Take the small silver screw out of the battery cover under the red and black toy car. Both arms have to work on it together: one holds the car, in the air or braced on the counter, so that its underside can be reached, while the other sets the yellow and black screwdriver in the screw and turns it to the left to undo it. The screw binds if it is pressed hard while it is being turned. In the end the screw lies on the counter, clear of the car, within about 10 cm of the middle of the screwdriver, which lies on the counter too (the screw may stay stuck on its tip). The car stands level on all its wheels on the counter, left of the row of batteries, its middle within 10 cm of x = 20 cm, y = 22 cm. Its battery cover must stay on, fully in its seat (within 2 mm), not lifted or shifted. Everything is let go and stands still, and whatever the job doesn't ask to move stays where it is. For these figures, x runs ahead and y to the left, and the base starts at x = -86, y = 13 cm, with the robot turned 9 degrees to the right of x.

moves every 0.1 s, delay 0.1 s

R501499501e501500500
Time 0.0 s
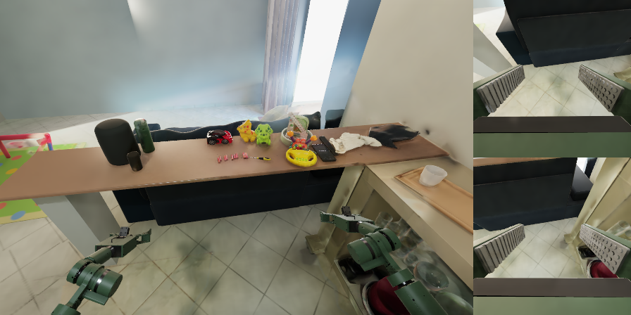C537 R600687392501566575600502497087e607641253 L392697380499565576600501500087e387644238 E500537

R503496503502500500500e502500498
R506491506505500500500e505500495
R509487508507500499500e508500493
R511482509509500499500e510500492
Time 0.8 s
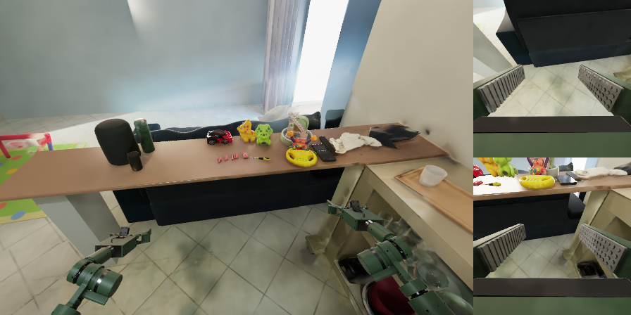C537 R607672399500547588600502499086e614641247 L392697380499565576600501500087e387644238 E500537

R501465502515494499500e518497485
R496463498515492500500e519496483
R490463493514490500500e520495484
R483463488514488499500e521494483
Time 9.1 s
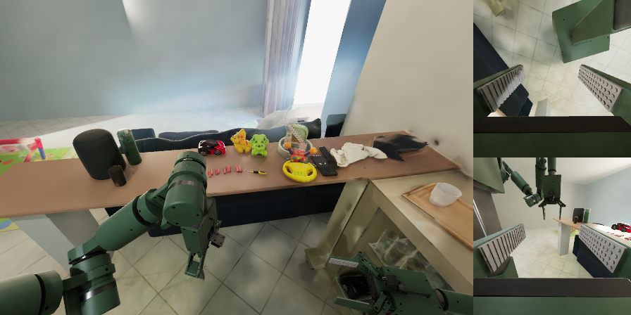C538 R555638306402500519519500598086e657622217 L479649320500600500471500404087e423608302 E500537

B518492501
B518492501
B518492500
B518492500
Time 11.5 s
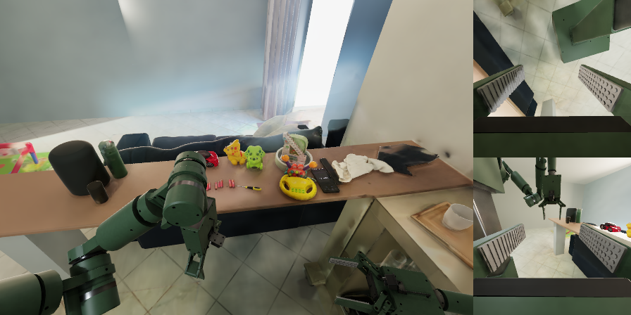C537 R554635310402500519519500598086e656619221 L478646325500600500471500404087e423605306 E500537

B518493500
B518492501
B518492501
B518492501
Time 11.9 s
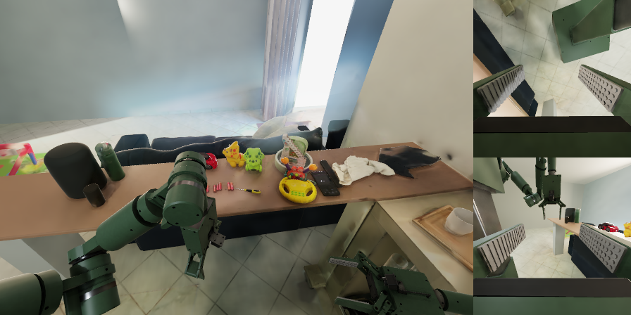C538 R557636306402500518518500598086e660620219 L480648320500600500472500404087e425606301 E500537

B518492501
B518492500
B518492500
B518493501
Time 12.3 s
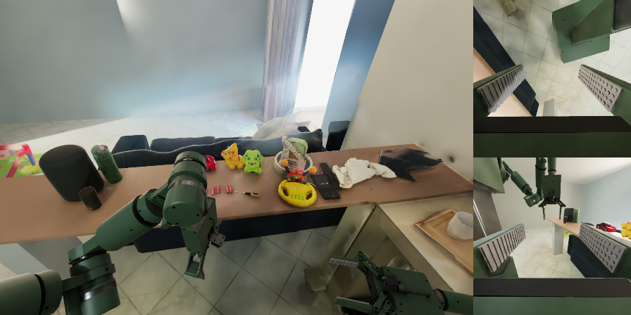C538 R554634304402500519519500598086e656617216 L478645319500600500471500404087e422603300 E500537

B518493501
B518493501
B518492501
B518492501
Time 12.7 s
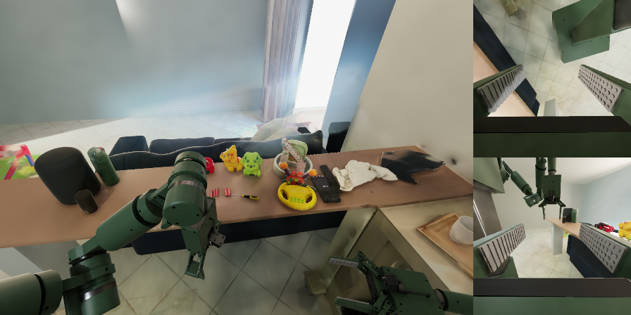C536 R554634307402500520520500598086e656618218 L478646322500600500471500404087e423604304 E500537

B518492501
B518492501
B518492501
B518493501
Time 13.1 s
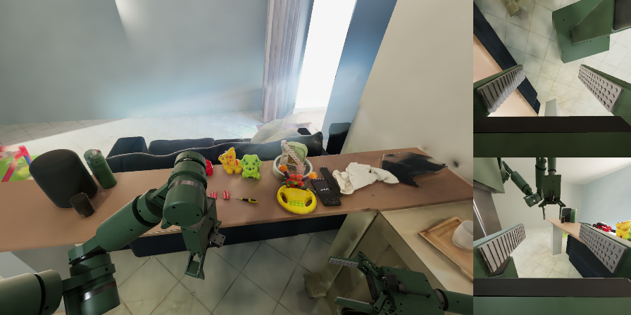C538 R554638302402500519519500598086e656622214 L478649317500600500471500404087e423608299 E500537

B518493501
B518493500
B518492500
B518492501
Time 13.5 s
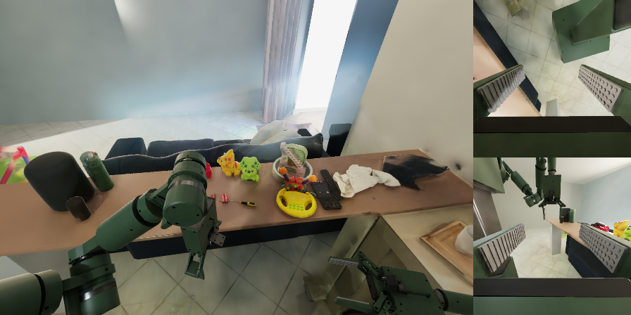C537 R553637307402500520520500598086e655621218 L477648322500600500471500404087e422607304 E500537

B518492501
B518492501
B518492501
B518492501
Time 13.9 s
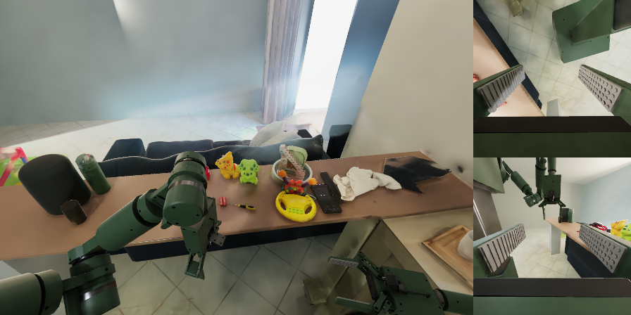C538 R555635305402500519519500598086e657619217 L478646319500600500472500404087e423605300 E500537

B518492501
B518493501
B518493501
B518493501
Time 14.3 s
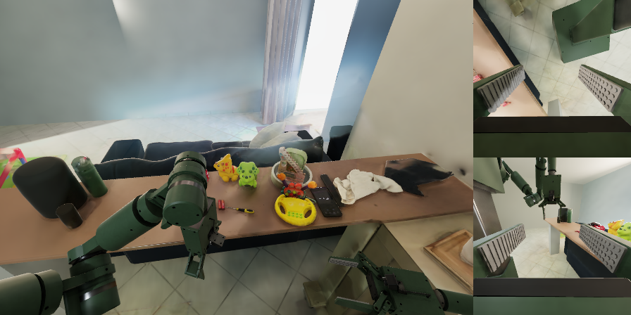C537 R556636306402500520520500598086e658620217 L480648321500600500471500404087e425606303 E500537

B518492501
B518492500
B518492501
B518492501
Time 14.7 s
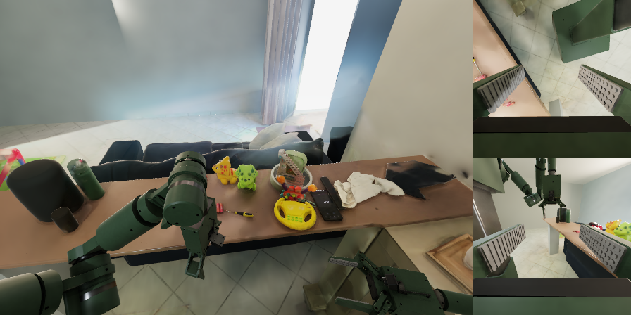C538 R561635305402500520520500598086e662619216 L485646321500600500470500405087e430605303 E500537

B518492501
B518492501
B518493500
B518493500
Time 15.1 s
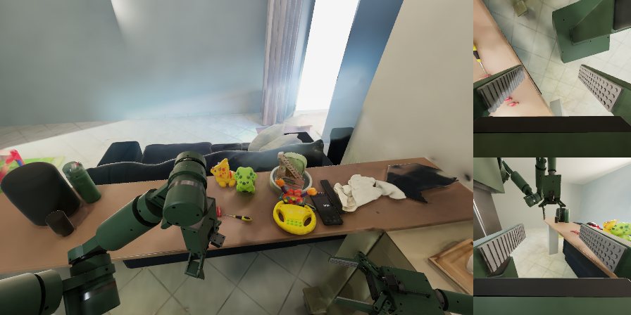C537 R558638303402500520520500598086e659622214 L482649318500600500470500405087e426608300 E500537

B518493501
B518492501
B518492501
B518492501
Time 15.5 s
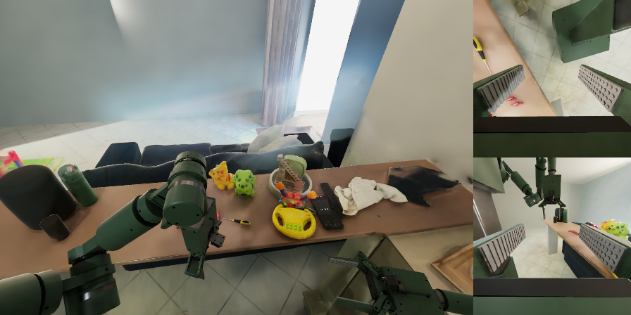C537 R556636306402500519519500598086e658620218 L480648322500600500471500404087e425606303 E500537

B518492501
B518492501
B518492501
B518493501
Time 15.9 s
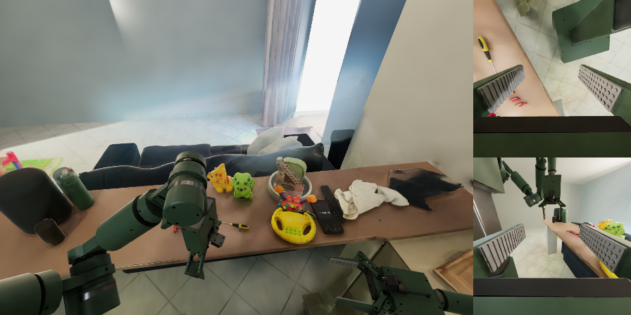C538 R556638306402500519519500598086e658621218 L480649321500600500471500404087e425608302 E500537

B518493501
B518493501
B518492501
B518492501
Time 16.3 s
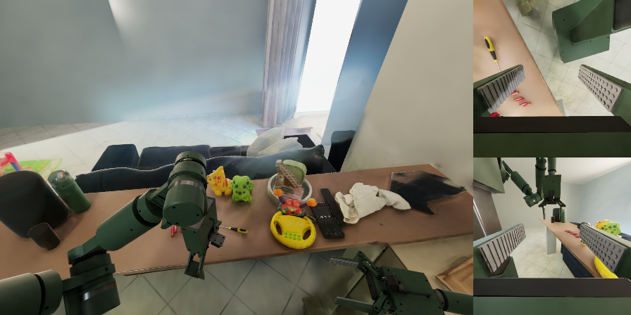C537 R556635305402500519519500598086e658619217 L479647321500600500471500404087e424605302 E500537

B518492500
B518492500
B518492501
B518492501
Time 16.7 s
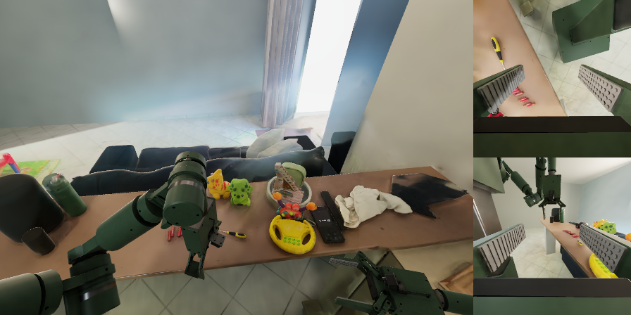C537 R555636308402500519519500598086e658620220 L479647323500600500471500404087e424606304 E500537

B518493501
B518493501
B518493501
B518492501
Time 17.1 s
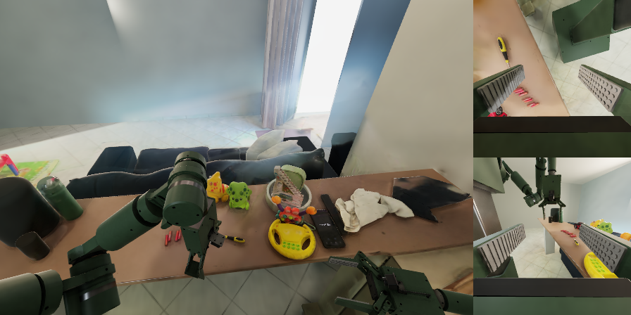C538 R552636304402500520520500598086e653620215 L476647320500600500470500405087e421606302 E500537

B518492501
B518492501
B518492500
B518492501
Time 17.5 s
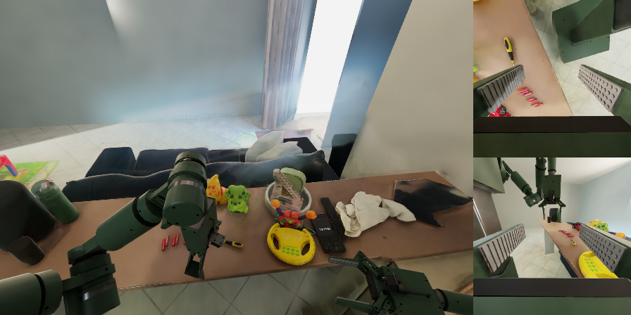C538 R555638305402500520520500598086e657621216 L479649321500600500470500404087e424608303 E500537

B518492501
B518493501
B518493501
B517493501
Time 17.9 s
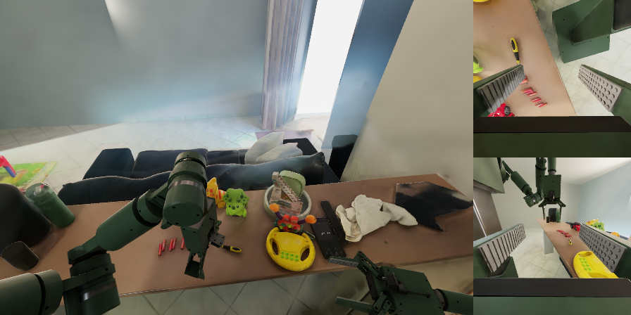C538 R556641305402500519519500598086e659625217 L480652319500600500472500404087e425611300 E500537

B517492501
B518492501
B518492501
B518492500
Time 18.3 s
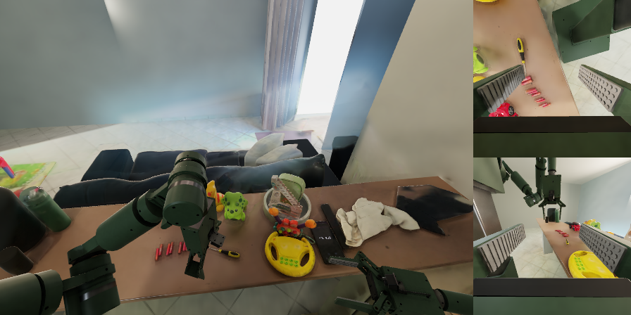C537 R556636307402500519519500598086e658620220 L479647322500600500472500404087e424606303 E500537

B518492500
B518492501
B518492501
B518493501
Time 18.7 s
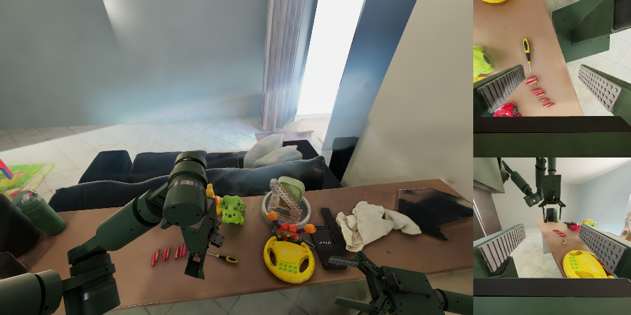C538 R556637304402500519519500598086e658620215 L480648319500600500471500404087e425607300 E500537

B518493501
B518493501
B518492501
B518492501
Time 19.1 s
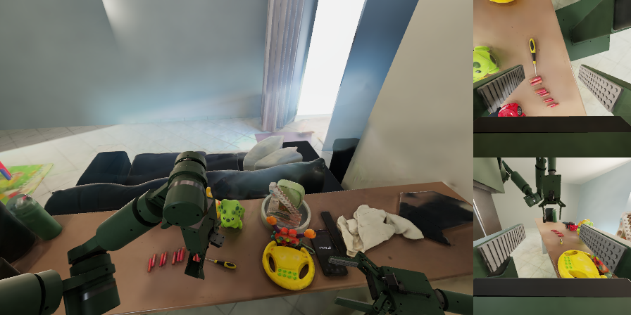C537 R557636306402500520520500598086e659620217 L482647321500600500470500405087e426606303 E500537

B518492501
B518492500
B518492501
B518492501
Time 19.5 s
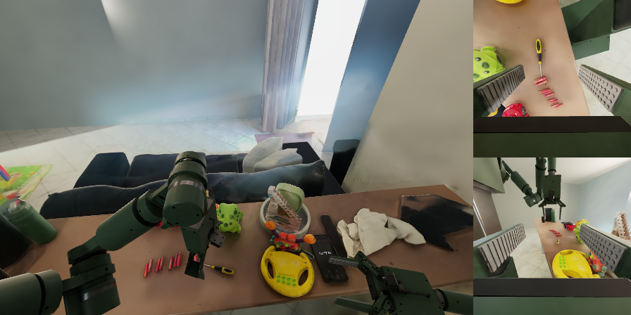C537 R556636305402500520520500598086e657620216 L480647321500600500470500405087e424606303 E500537

B518492501
B518493501
B518493501
B518493501
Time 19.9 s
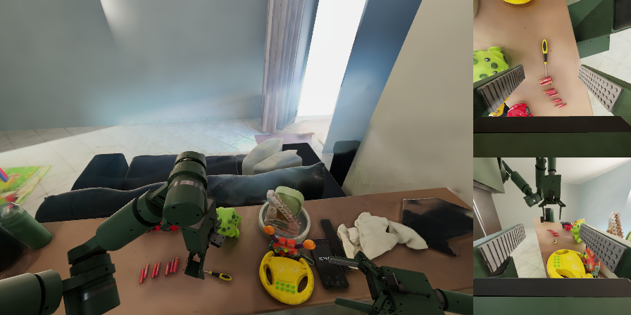C538 R554635306402500520520500598086e656619216 L478646321500600500470500405087e423605303 E500537

B518492501
B518492500
B513494500
B509496500
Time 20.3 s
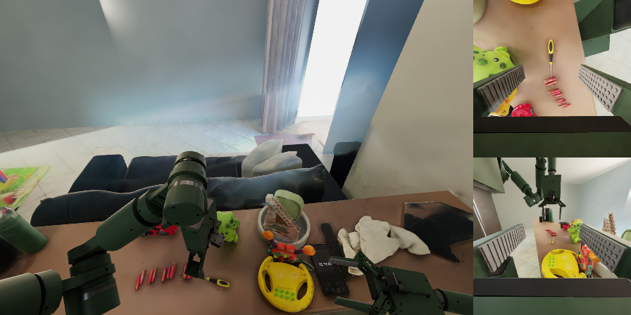C537 R556636307402500519519500598086e658620218 L480647322500600500471500404087e425606303 E500537

B505497500
hold
hold
E543600
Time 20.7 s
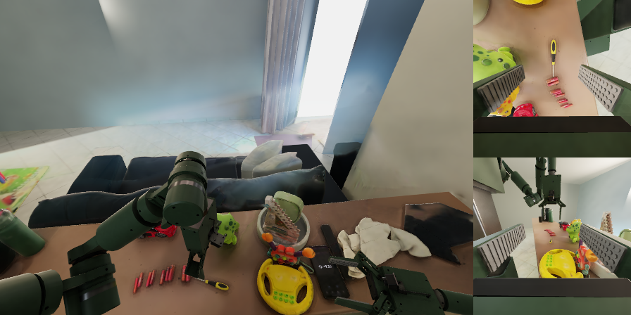C538 R557634307402500520520500598086e658618218 L481646323500600500470500405087e425604304 E501540

E543600
E516554
E501512
hold
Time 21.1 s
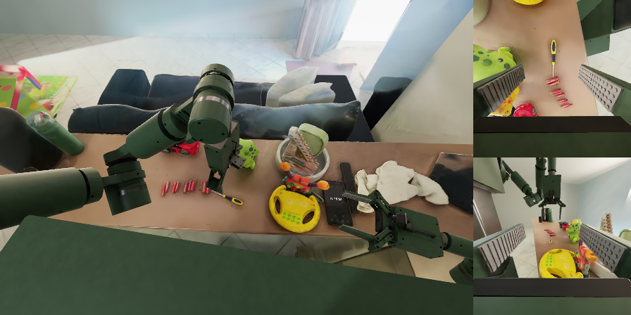C557 R563631294406500533533500594086e651615192 L490643320500600500457500410087e432602310 E508557

hold
L500514500e494507498
L498547500e482523493
L494571498e472533488
L492558495499501501500e477526489
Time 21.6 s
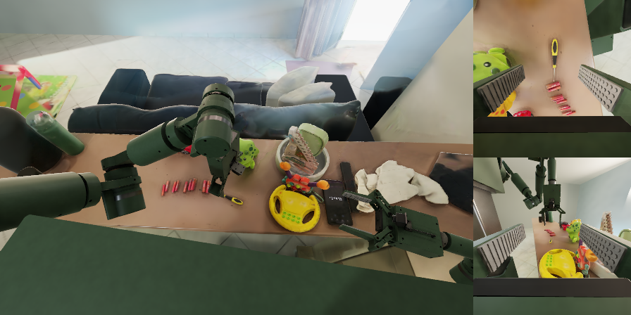C557 R563631294406500533533500594086e651615192 L490656320501600501457501410087e429607308 E508557

L494525496e490511495
L499504499
hold
hold
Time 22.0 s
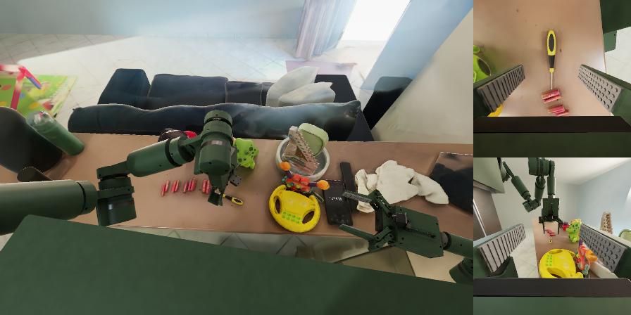C557 R563631294406500533533500594086e651615192 L489667319500600500457500410087e424613306 E508557

hold
L499502500500500500478
L499504500500500500478
L500504500500500500464e506511486
L500505500500500500483e509514482
L501506497500500500481
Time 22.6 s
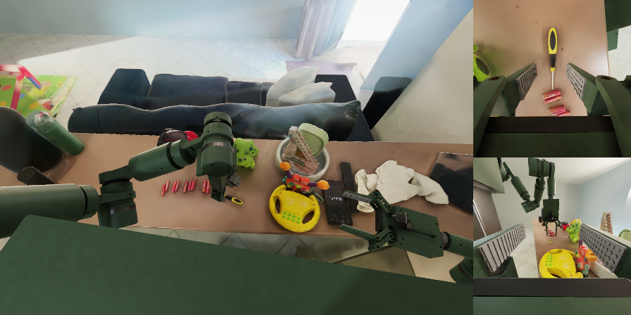C557 R563631294406500533533500594086e651615192 L488668320500600500456500410047e424615303 E508557

L500505499500500500491
L500504500500500500494
L499504500e508510485
L499504500e509511482
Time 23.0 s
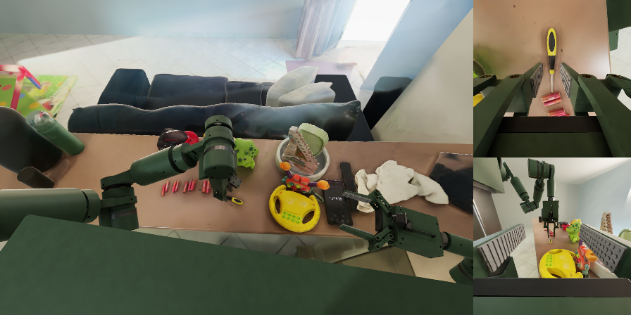C557 R563631294406500533533500594086e651615192 L488670320500600501456501410031e425617300 E508557

L501504497
L500503499
L500503500
L500503500e507506488
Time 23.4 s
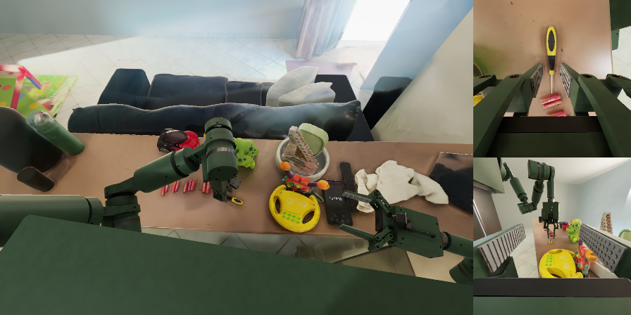C557 R563631294406500533533500594086e651615192 L489671319500600500456500410031e427620296 E508557

L500503500e509507485
L501503498
L500502499
L500502500
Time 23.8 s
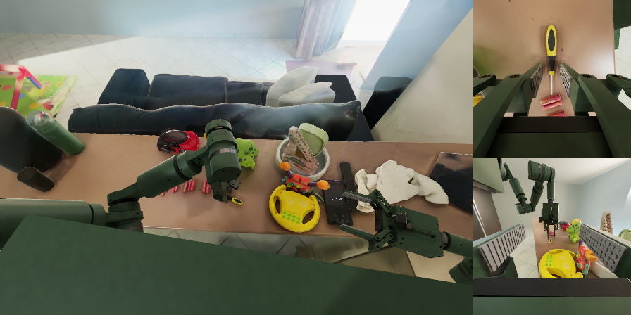C557 R563631294406500533533500594086e651615192 L488672319500600501456500410031e429622292 E508557

L500502500e505504491
L500502500e506504489
L501503498
L500503499
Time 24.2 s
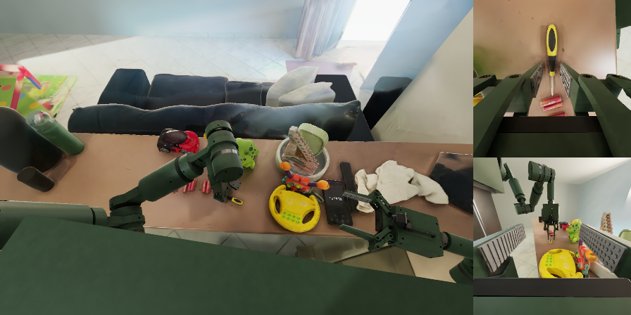C557 R563631294406500533533500594086e651615192 L488673319500600501456501410031e431623290 E508557

L500502500
hold
Le503502495
Le503502495
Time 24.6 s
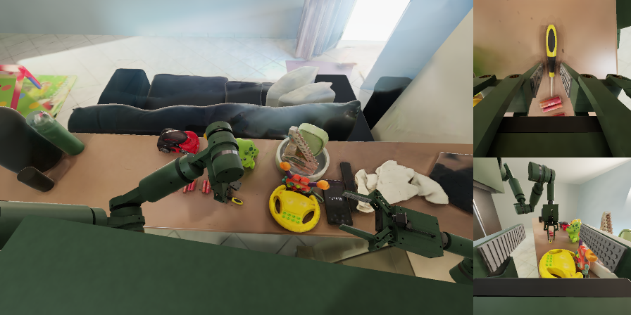C557 R563631294406500533533500594086e651615192 L489674319500600501456501410031e431623290 E508557

hold
hold
hold
hold
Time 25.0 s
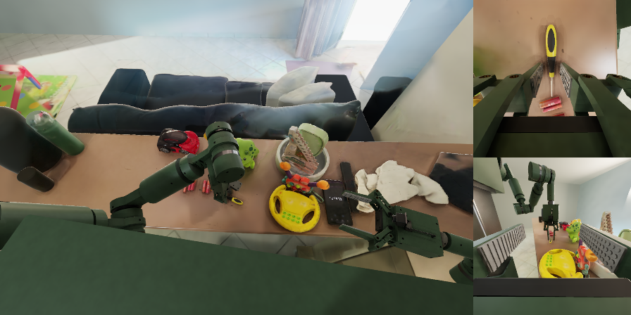C557 R563631294406500533533500594086e651615192 L489674319500600500456500410031e431623289 E508557

L500500500500500500470
L500500500500499500470
L500500500500500500481
L500500500500500500491
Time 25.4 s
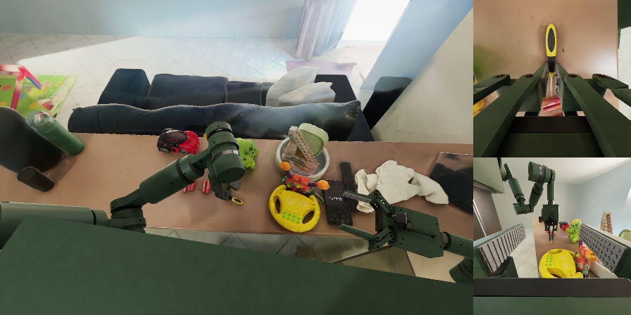C557 R563631294406500533533500594086e651615192 L489674319500600501457501410011e431623288 E508557

L499500500500500500491
L500500500500500500491
L501494499
L501488499
L502492500
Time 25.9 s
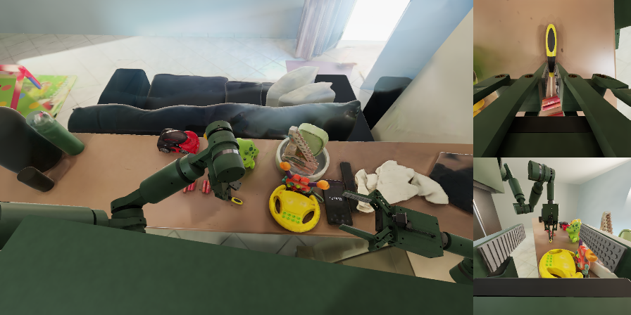C557 R563631294406500533533500594086e651615192 L488673319500600500457500410011e432623289 E508557

L504493499
L506490497
L507489497
L506489498
